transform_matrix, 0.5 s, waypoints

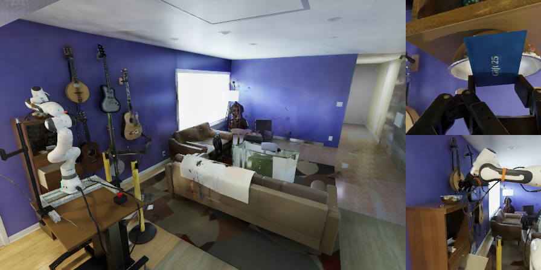R 527 -49 724, 75 -22 -62, 29 96 1, 51. Camera -2014 610 1016, 56 -78 -28, -81 -58 0
matrix: -0.596 0.288 0.750 0.527 0.189 0.958 -0.217 -0.049 -0.781 0.012 -0.625 0.724; gripper: 0.051

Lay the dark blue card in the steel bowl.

matrix: -0.773 0.135 0.620 0.662 0.106 0.991 -0.082 -0.065 -0.626 0.002 -0.780 0.696; gripper: 0.011
